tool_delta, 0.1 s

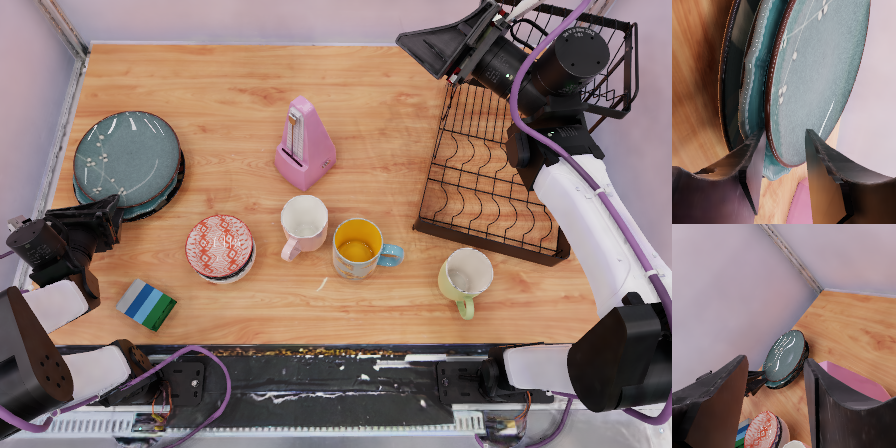R 110 439 441, -76 -13 64, 42 65 63, 40. L -411 761 342, -17 46 87, 5 -88 48, 29. Camera 819, 2 93 37, 100 -2 0

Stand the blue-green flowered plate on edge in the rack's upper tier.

R500500500500500500501 L507512506500502498501
